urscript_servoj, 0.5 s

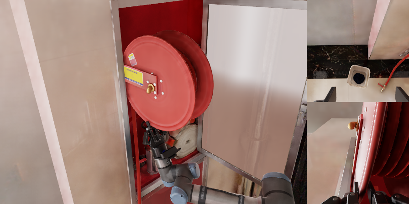R joints -58 -83 -94 -113 -80 -213, 545 -158 1445, 39 5 92, -2 -100 6, 17. L joints -45 -52 -112 -87 71 43, 366 344 1039, 45 -1 -89, -2 -100 0, 87. Camera -286 477 2069, 70 -56 -44, -64 -77 -4
servoj([-1.0074, -1.4562, -1.6493, -1.9771, -1.4005, -3.7088]) # right
rq_move(206) # right
servoj([-0.7832, -0.9131, -1.9461, -1.5126, 1.2395, 0.7430]) # left
rq_move(1) # left

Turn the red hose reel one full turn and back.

servoj([-0.8391, -1.1507, -1.8385, -2.1103, -1.3065, -3.8554]) # right
rq_move(231) # right
